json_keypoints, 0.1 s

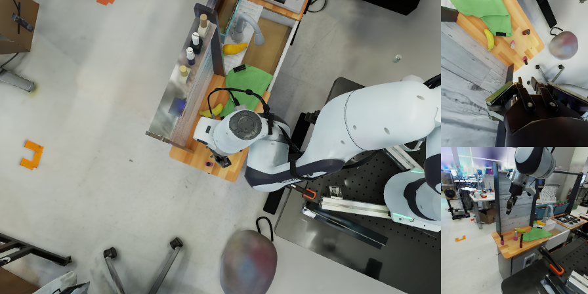R 625 136 247, 16 22 -96, -76 65 1, 27. Camera 584 162 1259, 2 -5 -100, -91 -42 0
{"arm": {"points": [605.3, 110.1, 362.5, 643.0, 120.9, 246.7, 607.2, 151.2, 247.4]}}

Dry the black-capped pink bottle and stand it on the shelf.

{"arm": {"points": [615.1, 132.5, 283.2, 652.4, 152.0, 168.4, 612.4, 175.6, 168.8]}}
